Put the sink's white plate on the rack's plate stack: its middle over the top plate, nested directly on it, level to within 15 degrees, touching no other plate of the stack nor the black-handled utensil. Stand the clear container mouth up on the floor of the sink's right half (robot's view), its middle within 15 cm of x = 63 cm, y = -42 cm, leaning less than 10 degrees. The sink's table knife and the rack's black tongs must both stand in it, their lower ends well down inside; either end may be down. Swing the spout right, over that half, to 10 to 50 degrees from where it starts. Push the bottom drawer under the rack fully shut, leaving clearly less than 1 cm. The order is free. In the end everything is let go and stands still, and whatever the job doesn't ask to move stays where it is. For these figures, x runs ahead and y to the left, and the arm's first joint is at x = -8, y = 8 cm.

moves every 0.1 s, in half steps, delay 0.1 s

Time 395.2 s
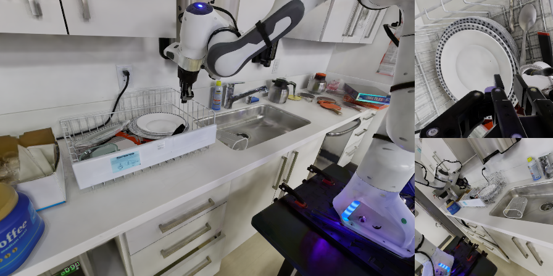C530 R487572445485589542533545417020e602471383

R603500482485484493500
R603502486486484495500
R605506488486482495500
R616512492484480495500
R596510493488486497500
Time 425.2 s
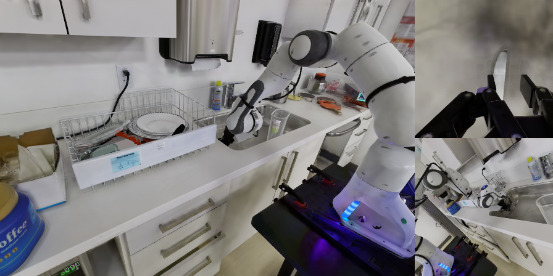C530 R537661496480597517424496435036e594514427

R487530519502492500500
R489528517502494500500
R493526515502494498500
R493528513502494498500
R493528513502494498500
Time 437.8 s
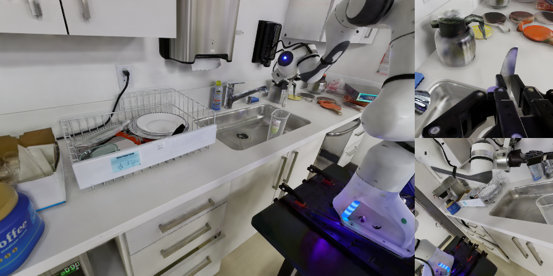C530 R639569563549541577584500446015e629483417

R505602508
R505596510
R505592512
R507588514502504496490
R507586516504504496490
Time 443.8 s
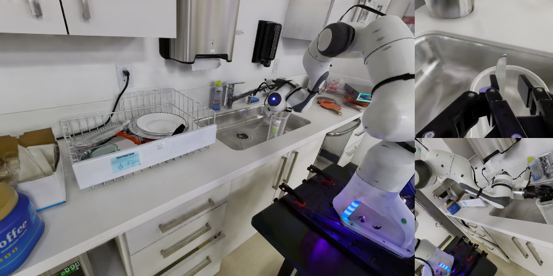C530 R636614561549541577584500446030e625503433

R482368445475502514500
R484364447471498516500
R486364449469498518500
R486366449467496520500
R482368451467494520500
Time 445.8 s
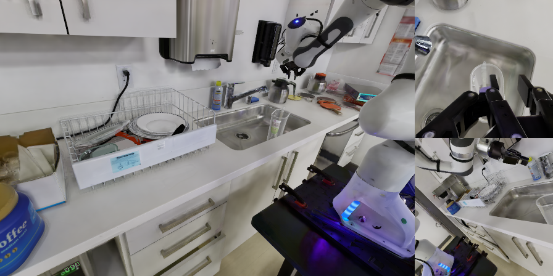C530 R629560542538574556583499445030e632471400

R498504506
R498502502
hold
hold
hold
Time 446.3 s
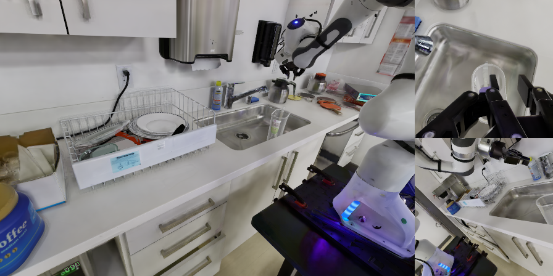C530 R629561543537574556584499445030e632471401

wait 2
R494500496500500502500e498498498
R467504490501504510500e494498494
R428510481503506520500e485496491
R381518467504512532500e477494488
R336526448505518544500e468492480
R302532424502524554500e462490473
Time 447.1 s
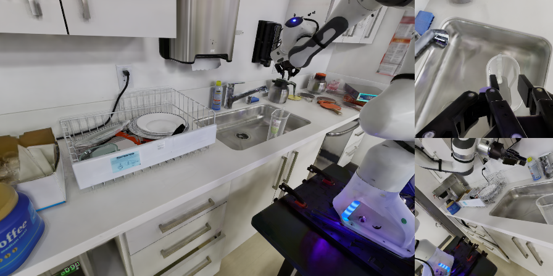C530 R618562542530577556582510443030e630471401

R278534400500528560500e457488465
R264532377497534566500e457484455
R259528353493540571500e458482447
R261524331485546575500e461480439
R270520312479552576500e465478434
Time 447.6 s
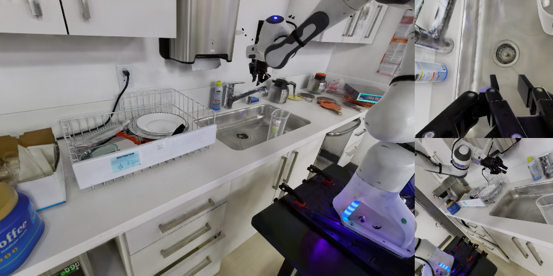C530 R570569525504585552560539431030e622471398

R353512358484540551500e480482445
R363510348480542550500e486482443
R361510332474548554500e488482441
R341512299464556561500e487482435
R339514273458558559500e489482431
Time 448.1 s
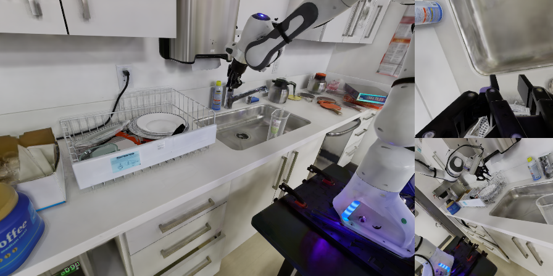C530 R532572496481589541521545413030e615469390

R357512266454558556500e495482430
R383510274451558550500e501482432
R412508288451556542500e509482437
R436506306452554536500e514484443
R455506325456550529500e518484449
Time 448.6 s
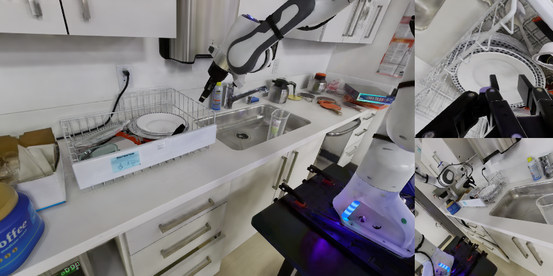C530 R499574452459588523473513404030e611467380

R473506348462544523500e521486454
R487506373467538516500e521488462
R499504400473530512500e522490470
R509502429480522507500e520490476
R515502457488514503500e519492483
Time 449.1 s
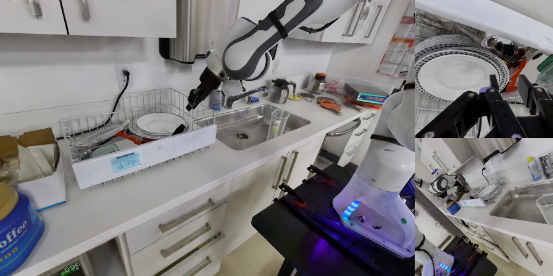C530 R492575431452586516454491412030e611466374

R518500473492508501500
R519500481496504498500
R517500481
R517500481
R516502479
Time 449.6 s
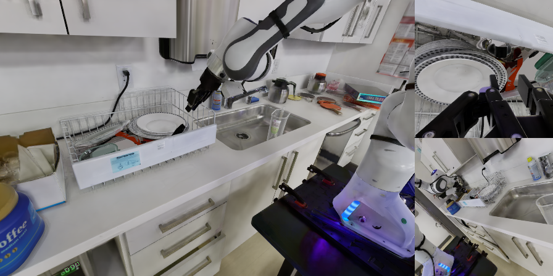C530 R492575430451586515451487414030e612466373

R515500481
R513500487
R510498493
R506500500
hold
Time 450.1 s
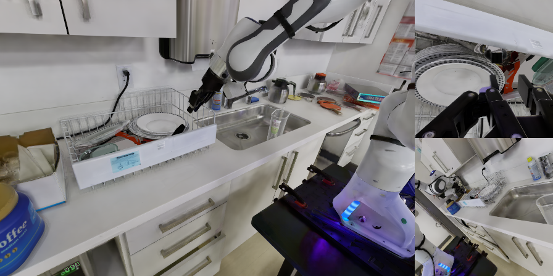C530 R494575427452586515450487414030e614465372

hold
hold
R496502500
R496502500
R496502500
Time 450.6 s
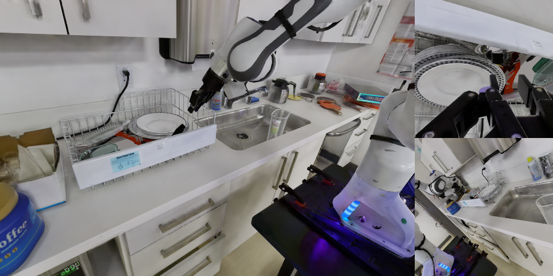C530 R494575427452586515450487414030e614465372

R496502502
R496500502
R494500502
R480526505500500500515
R467552510500500500515
R455572513500500500512
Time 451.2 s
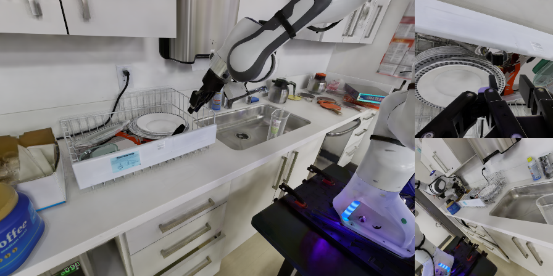C530 R494576427453587515450487414037e613465372

R445582516
R441582518
R443572520502500506500
R451558522502500506500
R457544521502498506500
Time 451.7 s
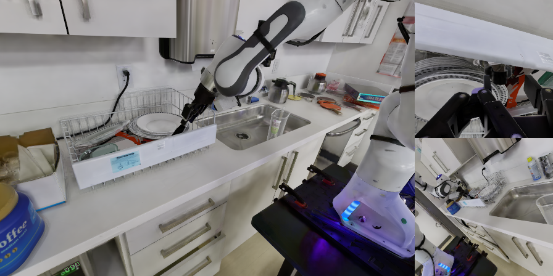C530 R488589427455588513449487415044e602470377

R465534521504498506500
R469528518505498508500
R473522514504500506500
R477520512504500506500
R479520512504500506500
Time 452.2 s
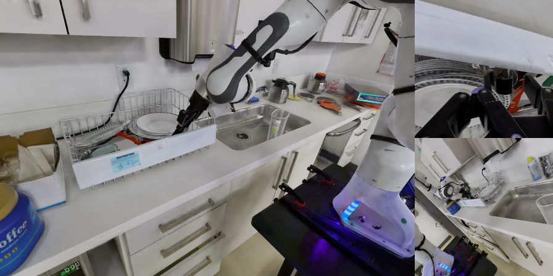C530 R484595429454588513450487415044e596474380

R479520512504500506500
R479522510504500506500
R481516509504500506500
R482512507504500506500
R486506507502500506500
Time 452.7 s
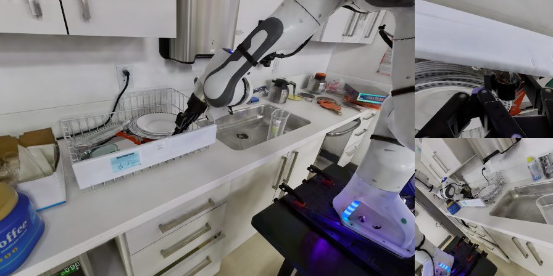C530 R483598430454588513449487415044e593476381

R488504507502498506500
R488504507504498506500
R491504509504500506500
R492504507
R494504502
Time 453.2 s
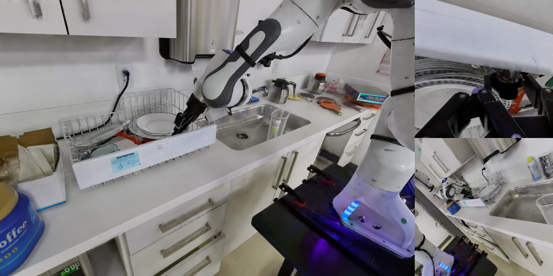C530 R482598430453587514450487415044e592476382

R496502500
hold
hold
hold
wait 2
R502498500500500500460
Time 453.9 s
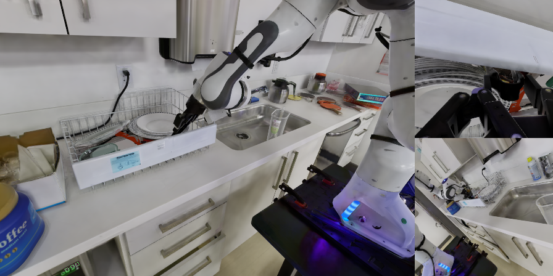C530 R481599431452586515450487414044e591477382

R502498500500500500460
R502498500500500500460
R502500500500500500468
R504500500500500500469
R504500500500500500469
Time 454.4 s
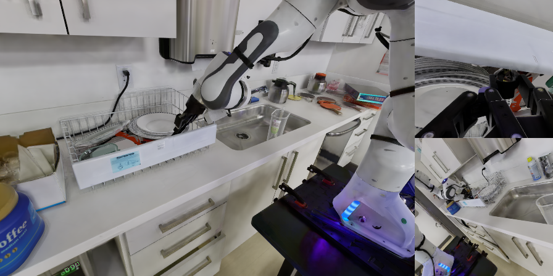C530 R481599431452586515450487414032e592477382

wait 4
R514474497
R525448492
R537420489
R551400482
R558382476498498494490
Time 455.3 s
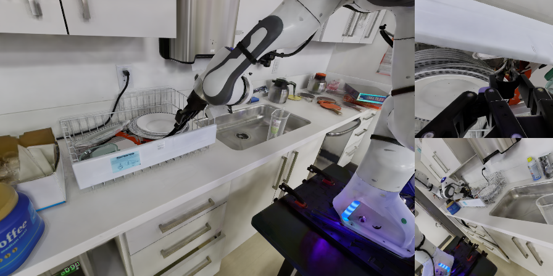C530 R482591432450585516450487414032e597474380

R564370471496498494490
R566358469496500494490
R568354469496502494490
R568354471496502494490
R568354471496504494490
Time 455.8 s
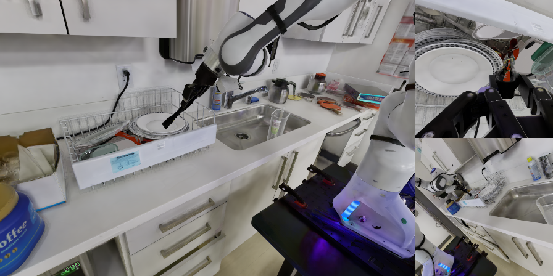C530 R488568430450585516452487413032e613466373

R568356475496504494490
R567358477496504494490
R555404484496504494490
R540446493498504494490
R524484500497506492490
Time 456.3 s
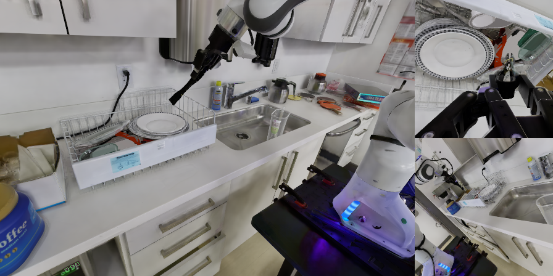C530 R497542426449585514453486413032e631462365

R514506503497506492490
R512512505497506492490
R510510505499504492490
R508508505500504494490
R502502502
